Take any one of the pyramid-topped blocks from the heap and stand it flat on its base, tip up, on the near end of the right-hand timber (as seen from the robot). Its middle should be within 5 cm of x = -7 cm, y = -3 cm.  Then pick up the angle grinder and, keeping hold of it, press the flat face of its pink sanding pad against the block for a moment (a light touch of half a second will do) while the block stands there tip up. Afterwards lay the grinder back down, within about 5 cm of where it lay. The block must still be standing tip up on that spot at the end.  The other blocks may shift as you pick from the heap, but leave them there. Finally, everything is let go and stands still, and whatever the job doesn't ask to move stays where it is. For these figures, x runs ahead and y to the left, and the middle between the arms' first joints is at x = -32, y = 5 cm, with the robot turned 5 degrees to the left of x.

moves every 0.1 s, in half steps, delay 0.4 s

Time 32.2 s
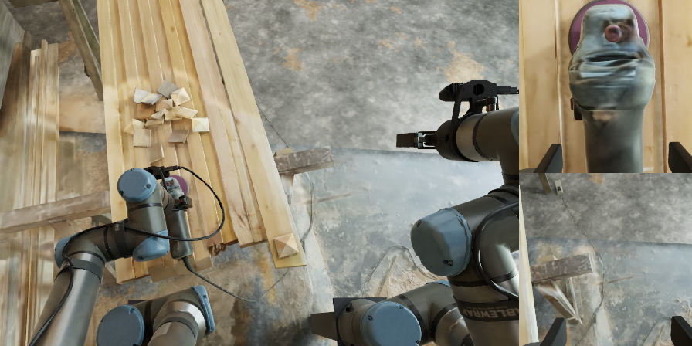C564 R583647338499587550600501500088 L424729325496599515597500524088

L501534498
L501534498
L501536498
L501534498
L501532498
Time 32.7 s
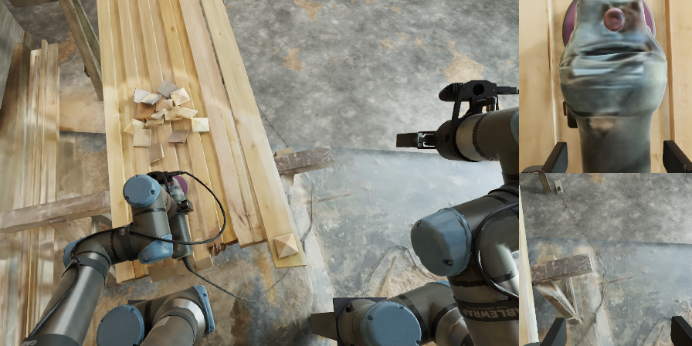C564 R583647338499587550600501500088 L424736325496599515597500524081

L501522498
L501512498500500500494
L501502498500500500494
L501498498500500500489
L501498498500500500495
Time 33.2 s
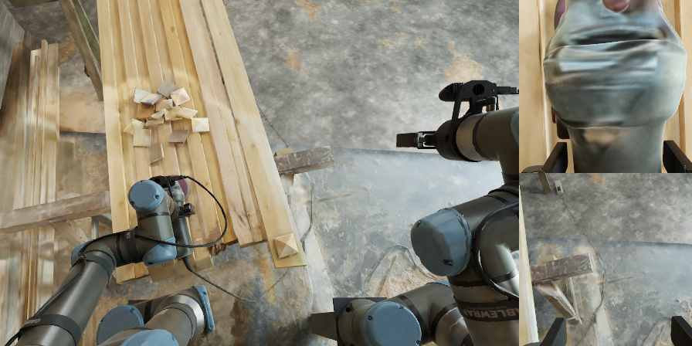C564 R583647338499587550600501500088 L424743325496599515597500524081

L500496500500500500489
L500496500500500500494
L500496500500500500487
L500496500500500500491
L499496502500500500460
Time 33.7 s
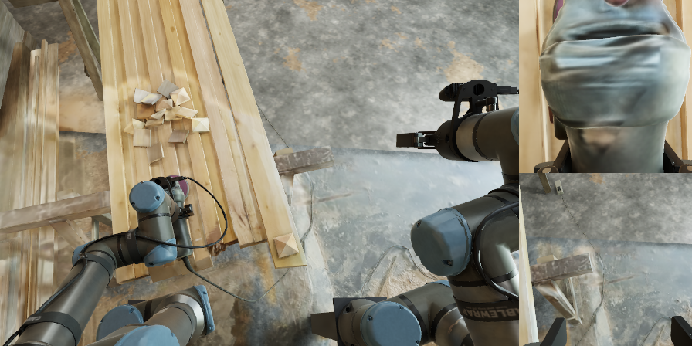C564 R583647338499587550600501500088 L424744325496599515597500524069

L498496503500500500460
L500496504503500499460
L500496504
hold
hold
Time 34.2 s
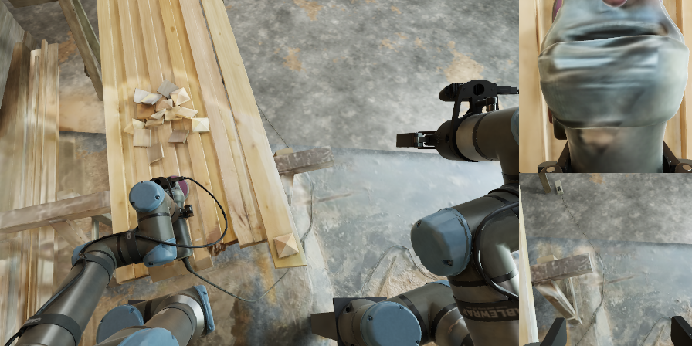C564 R583647338499587550600501500088 L424744324496599514597500524066

hold
hold
hold
L500488500
L500476500
